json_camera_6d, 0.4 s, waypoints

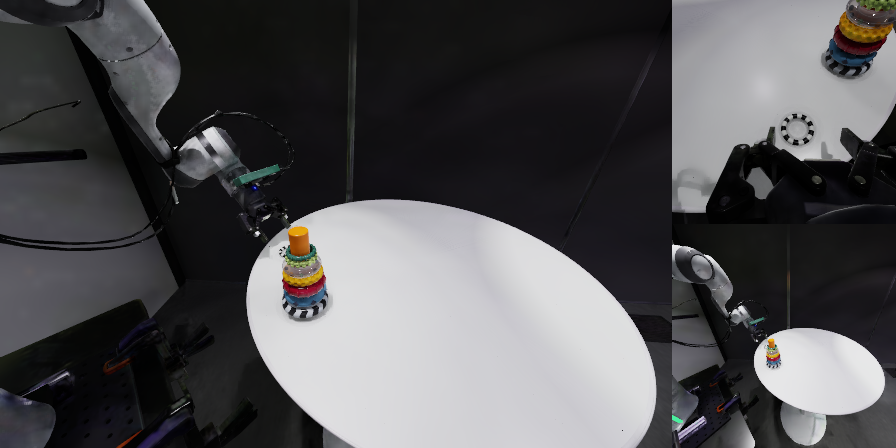R -170 31 710, 60 80 1, -56 43 -71, 88. Camera 428, -2 -88 -48
{"arm": {"position": [-0.170, 0.031, 0.710], "rotation": [0.570, -0.423, -0.705, -0.556, 0.433, -0.710], "gripper": 0.088}}

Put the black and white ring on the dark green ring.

{"arm": {"position": [-0.176, 0.038, 0.729], "rotation": [0.560, -0.426, -0.711, -0.589, 0.399, -0.703], "gripper": 0.088}}
